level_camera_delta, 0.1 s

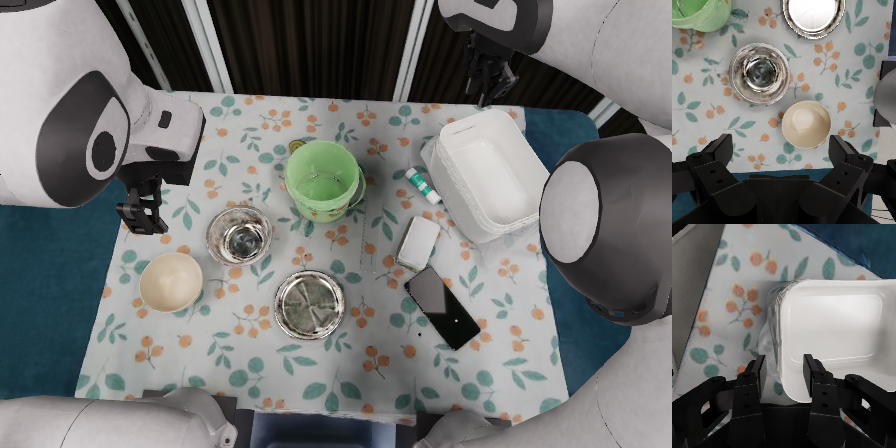R 287 638 530, 6 99 -15, 38 -16 -91, 34. L -227 550 258, -1 100 -5, -9 -5 -100, 85. Camera 838, 2 93 37, 100 -2 0

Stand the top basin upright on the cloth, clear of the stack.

R500523497499499500501
